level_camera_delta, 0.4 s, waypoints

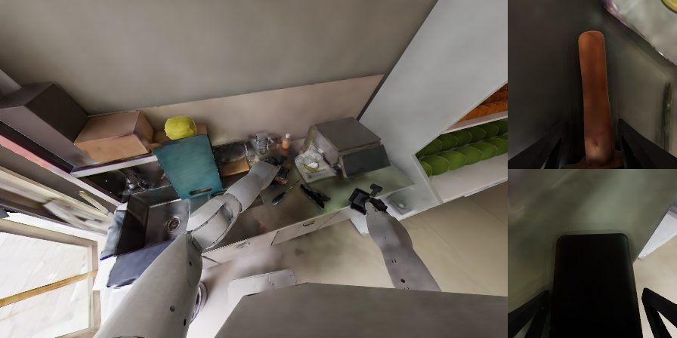R 623 763 365, 40 73 56, 81 0 -58, 89. L 185 754 539, 45 84 31, 79 -20 -58, 53. Base. Head -8 52. Camera 778, 0 79 61, 100 0 0

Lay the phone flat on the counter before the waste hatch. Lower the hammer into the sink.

R503500502500499499501 L504498503501501500501 B500500500
